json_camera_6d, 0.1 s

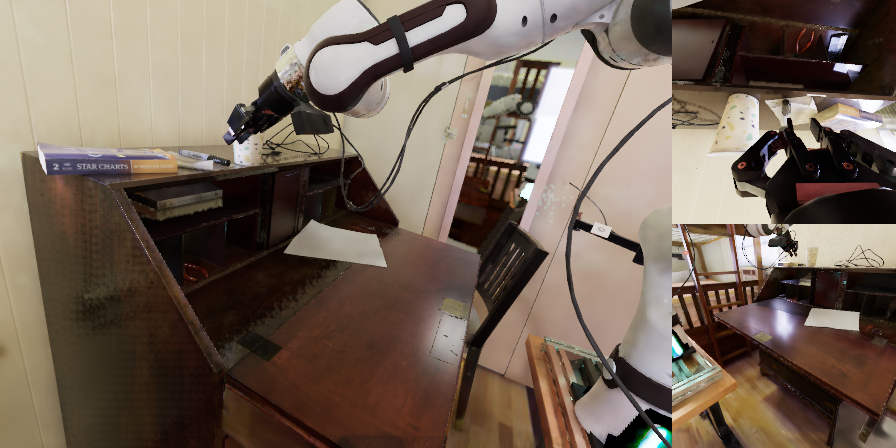R -209 -180 678, -75 48 45, -37 26 -89, 35. Camera 417, 15 -93 -33
{"arm": {"position": [-0.209, -0.180, 0.678], "rotation": [0.543, 0.839, 0.020, -0.369, 0.260, -0.893], "gripper": 0.035}}

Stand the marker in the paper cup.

{"arm": {"position": [-0.227, -0.186, 0.688], "rotation": [0.547, 0.837, 0.026, -0.358, 0.262, -0.896], "gripper": 0.034}}
